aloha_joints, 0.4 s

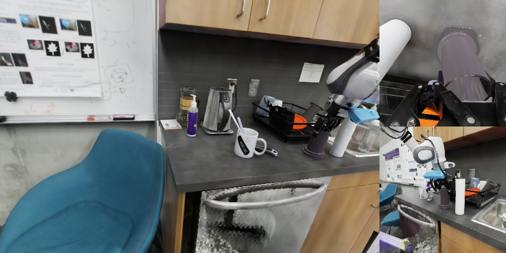R joints -17 -7 -27 -145 12 152 -43, 383 -339 102, 26 -6 -96, 20 98 -1, 62. Camera 109 584 408, 75 -55 -38, -57 -82 7
[-0.293, -0.120, -0.466, -2.526, 0.205, 2.653, -0.744, 0.70]

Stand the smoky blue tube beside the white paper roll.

[-0.293, -0.118, -0.466, -2.525, 0.207, 2.653, -0.747, 1.00]
